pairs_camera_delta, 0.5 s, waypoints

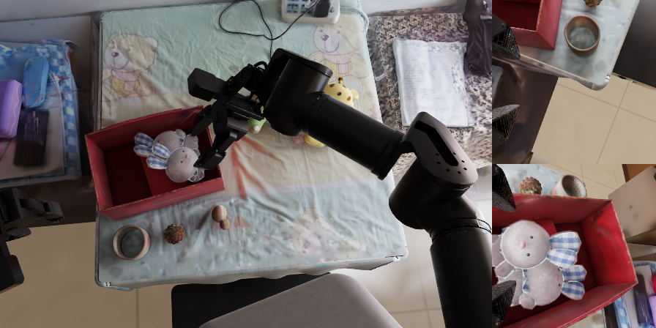R -120 -29 900, -63 47 62, -14 -85 50, 81. L -401 120 778, -1 28 96, -91 40 -12, 55. Camera 992, 0 -28 -96

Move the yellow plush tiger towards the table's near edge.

R: position x=+87 y=-28 z=-41 rotation rx=+7.9 ry=+6.7 rz=+29.9 grip=+1 | L: position x=+0 y=+0 z=+0 rotation rx=+0.0 ry=-0.1 rz=+0.0 grip=+1
